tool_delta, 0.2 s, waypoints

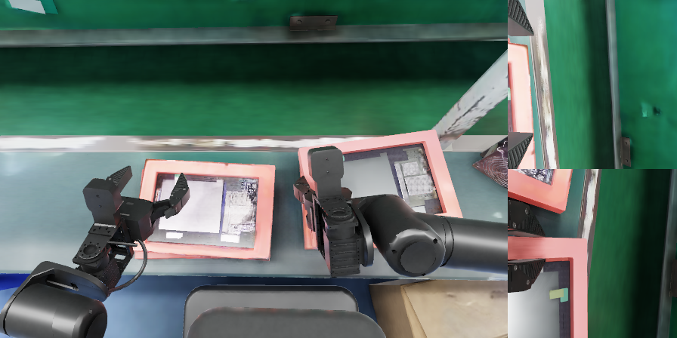R 90 740 207, -8 82 56, 99 1 14, 28. L -232 720 233, 13 56 82, 99 -1 -15, 108. Camera 852, -4 95 31, 100 4 0

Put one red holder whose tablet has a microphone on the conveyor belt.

R502500501500500500491
